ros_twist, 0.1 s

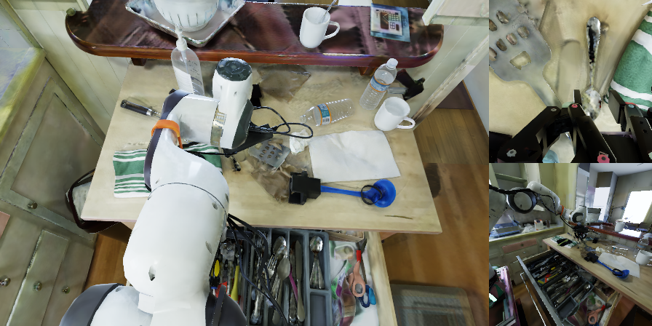R 767 -31 64, 12 7 -99, -52 86 0, 38. Camera 309 -111 802, 46 3 -89, 9 -100 1

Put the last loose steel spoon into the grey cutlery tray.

twist: {linear: {x: -0.003, y: 0.003, z: -0.001}, angular: {x: 0.00, y: 0.00, z: 0.00}}
gripper: {position: 0.038}
